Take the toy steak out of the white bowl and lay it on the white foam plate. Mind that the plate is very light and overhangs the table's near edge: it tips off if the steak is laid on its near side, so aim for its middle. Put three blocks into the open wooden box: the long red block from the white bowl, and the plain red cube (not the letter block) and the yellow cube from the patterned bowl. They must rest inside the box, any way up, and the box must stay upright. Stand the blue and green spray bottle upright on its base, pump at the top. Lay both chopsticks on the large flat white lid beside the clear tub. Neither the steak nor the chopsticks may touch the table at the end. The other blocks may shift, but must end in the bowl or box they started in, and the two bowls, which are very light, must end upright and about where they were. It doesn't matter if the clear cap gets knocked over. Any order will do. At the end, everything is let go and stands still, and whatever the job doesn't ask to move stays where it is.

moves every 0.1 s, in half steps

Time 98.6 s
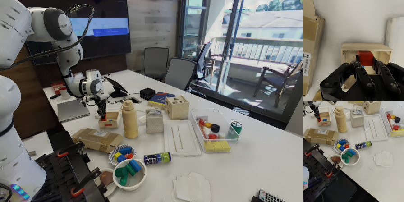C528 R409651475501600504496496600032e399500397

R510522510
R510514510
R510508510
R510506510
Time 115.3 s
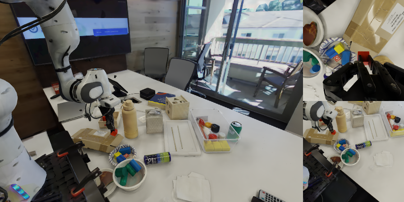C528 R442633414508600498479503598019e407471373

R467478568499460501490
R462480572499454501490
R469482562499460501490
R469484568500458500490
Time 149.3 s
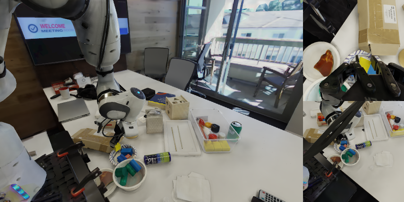C528 R447640393456589514530500596034e449479338

R496496507
R499496507
R501496507
R503498506
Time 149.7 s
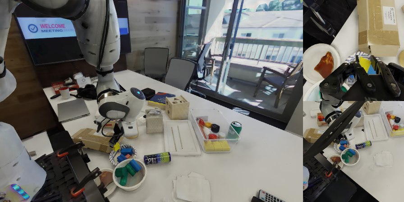C528 R446639394455588514530500595034e449479338

R504498504
R506498503
R503500503
hold
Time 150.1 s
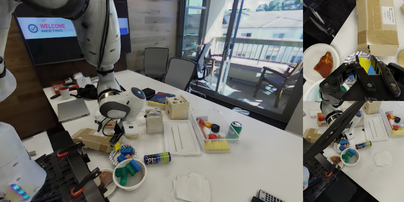C528 R447639394455588514531500595034e449479338

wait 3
R493484504500498497490
R486468509500494497490
R476446519500490494490
R468428521499486493490
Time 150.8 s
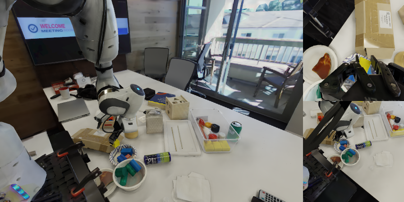C528 R445635397455588514528499596034e446476338

R455412537498480490490
R447404549497476489490
R447416557497476489490
R451430561496476487490
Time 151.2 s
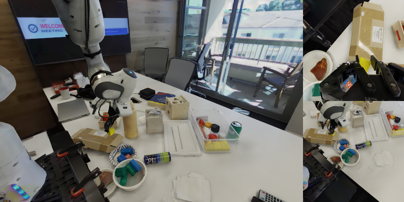C528 R438623407456590509517498599034e436469341

R458446563498478487490
R464460571500480489490
R471468578500482489490
R474474584500482492490
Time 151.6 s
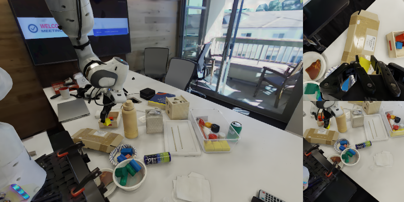C528 R431616417460592505507498600034e428465346

R477484589500480492490
R480492592500478492490
R481500596500480492490
R491510569500486494490
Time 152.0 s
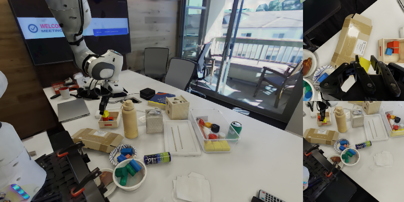C528 R426612430464593501497497600034e426466351

R494520572499486496490
R496526575499484496490
R494530589499482496490
R491536600500480494490
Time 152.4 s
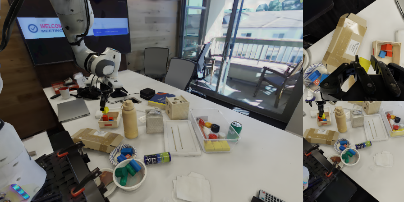C528 R423612441467594499489498599034e427469357

R490542605500480494490
R492548605500480494490
R499544575499486496490
R505552575499486496490
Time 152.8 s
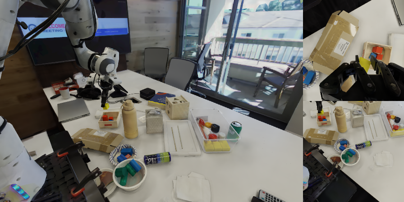C528 R420614453469595497481498598034e429475365

R508558578499484496490
R508564589499482493490
R508574595499480493490
R508584595499480493490
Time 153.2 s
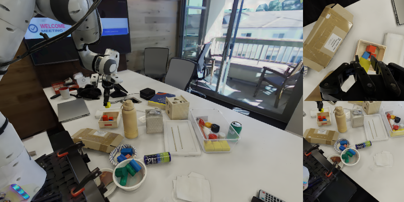C528 R419618465472596494472498596034e430483374

R512586588499480493490
R515578568499486493490
R519576555499486493490
R522574541499488493490
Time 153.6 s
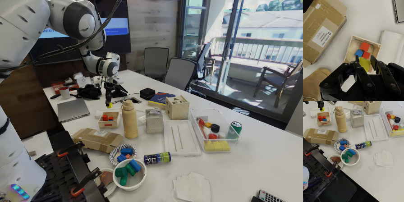C528 R419625475474596492467499594034e429493382

R523570534497488494490
R521566530499488496490
R519562524499488496490
R517558520500488494490
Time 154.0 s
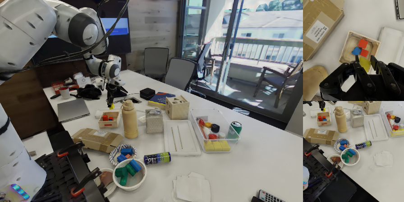C528 R421630479475597491464499593034e430499386

R516554515500488494490
R516552513500488494490
R516552513500488494490
R517552511499488496490
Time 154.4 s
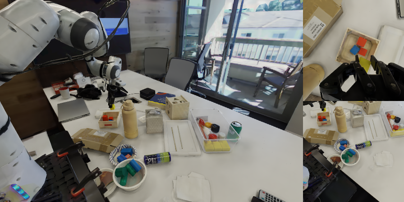C528 R421632481476597491462499593034e429502387

R516548507499490496490
R514544503499492496490
R511540500499492496490
R511538497499492496490
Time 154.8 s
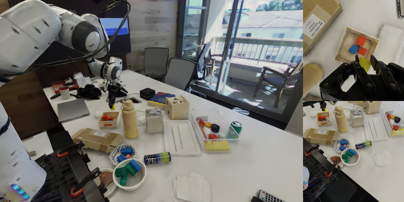C528 R422633482476597491462499592034e429504388

R511536497500492494490
R511536497500492494490
R508532497499494496490
R504524501
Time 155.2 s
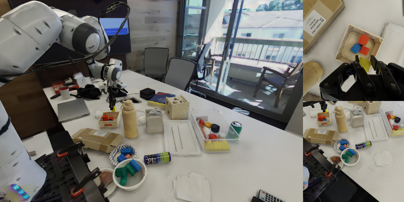C528 R423637481478597489459501591034e429505389

R503512503
R501502504
R501496504
R501496501
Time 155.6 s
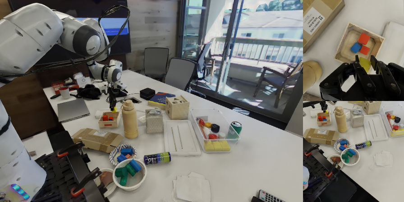C528 R423638482478597489458501591034e429507390

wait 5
R499498496
R499498496
R499498496
R499498496
R500498497
R500496497
R500496497
R501496499
R504516499
R506536500
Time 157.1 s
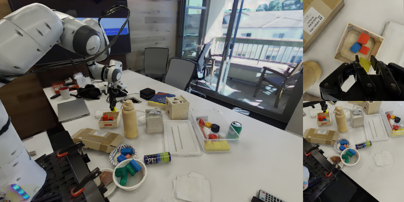C528 R423639481479597489458501591034e429507390

R506554500
R503568503
R499574507
R497572511
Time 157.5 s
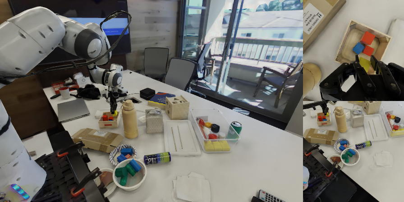C528 R424645479478597489459501591034e429510391

R499566516
R502558518
R502548518
R503540517
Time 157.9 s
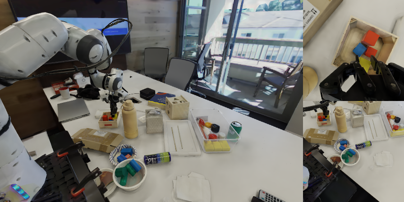C528 R423652479478597489459501591034e429514392

R503530517
R503524517
R503520517
R503518517
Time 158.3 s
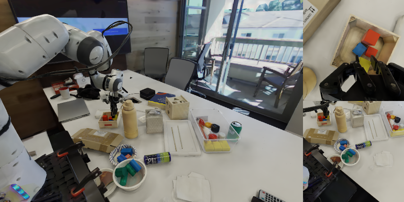C528 R423653479478597489459501591034e429516393

R502518516501498499514
R502518516501498499508
R500516511501498499508
R500512508
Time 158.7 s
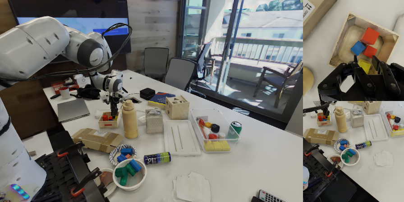C528 R423655481479597490459500591042e429517394

R501506504
hold
hold
hold
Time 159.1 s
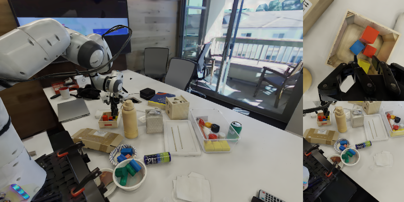C528 R424655482479597490458500591042e428519394

hold
R500498497
R500498497
R499484496
R499472496
R499452496
R497434494
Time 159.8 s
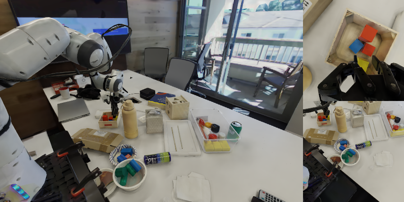C528 R424654482479597491458500591042e428518394

R494412492
R490394485
R487412479494502506500
R484438473494504506500
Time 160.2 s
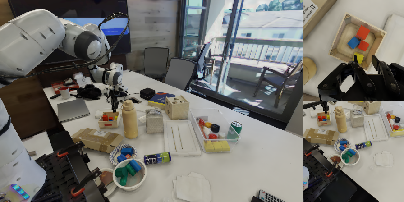C528 R426643485481598492457499590042e428511392

R484466470494504506500
R483484472494504506500
R483490475494504506500
R484488479496504507500
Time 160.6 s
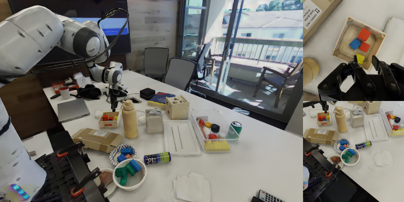C528 R425641483481598491457500590042e428508391

R487486485497504506500
R493484490
R497488494
R499494499
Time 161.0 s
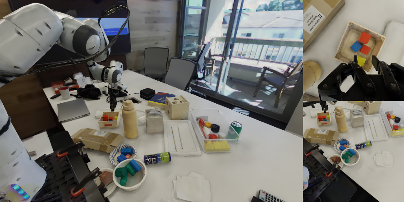C528 R424639481478597490458500591042e429507390

hold
R499504501
R500504503
R500504503
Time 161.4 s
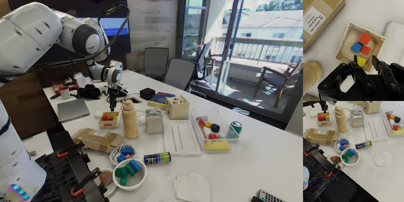C528 R423639481478597490459500591042e428506390

R501504504
R501504504
R501504504
R501504504
R501504504
R501504504
R501504504
R501504504
R501504504
R501504504
R501504504
R496490484501502496500
R491476466501502493500
R490460439501504490508
R494446412503504486508
R499438401503504486506
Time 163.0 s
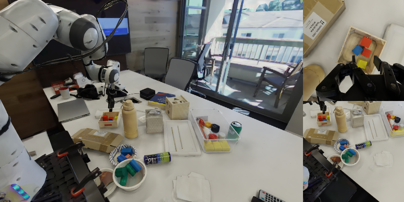C528 R421637477480598492461500592050e428500388

R512436388503502483506
R520436380503502483506
R526436377504504482500
R522448395501502484500
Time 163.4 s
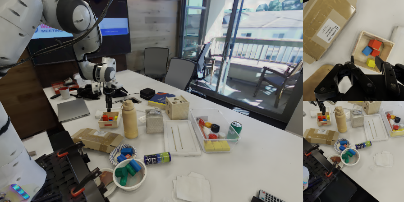C528 R423630465485599494464500593056e426488381

R525448395501502484506
R529450397503502483505
R534450391504502482500
R529456405504502484500
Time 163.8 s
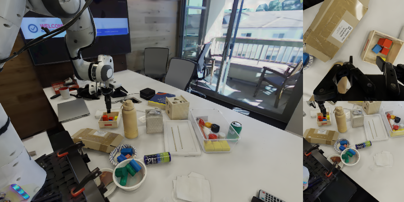C528 R427626454490599495466501594061e423479374

R532456402504502484506
R534456402504502484506
R542454395504502484500
R533460412503502486500
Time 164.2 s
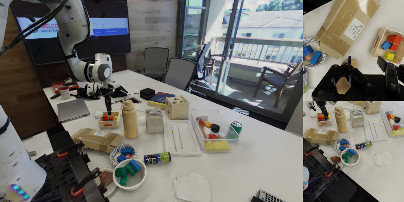C528 R432622443495600496468502595067e420472367

R537460411504502484506
R542462409504502484506
R546464402504502484500
R536468415504500487500
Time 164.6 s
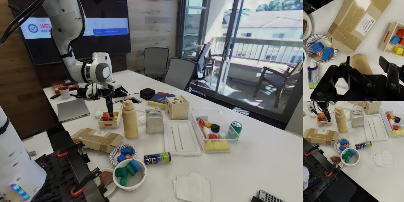C528 R438619432501600498471502596074e417467361

R539468415504500487500
R543470413506500486500
R550472409504502484500
R540474422504500487500
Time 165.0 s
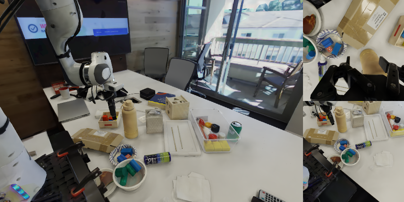C528 R446617422506600499473502596074e416463355

R540478422504502487500
R543480422506502486500
R552482416504502484500
R539484429504500487500
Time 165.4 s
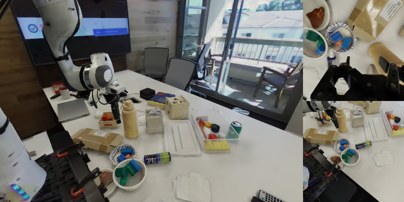C528 R454616412512599500476503597074e415461351

R539488432504500490500
R543494433506500489500
R552498427506502489500
R539498440504502490500
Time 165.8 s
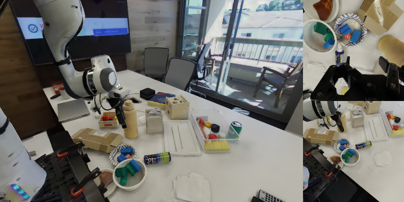C528 R462616404517598502477503597074e417461349

R539508446504502490500
R539516452504500490500
R549526450504502490500
R541526461504500493500
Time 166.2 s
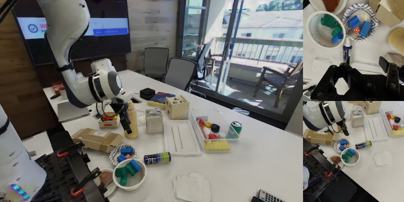C528 R471618394524597503480502598074e419462349

R546538470504500493500
R548544477504500493500
R537540486503500494500
R541546484500500494500
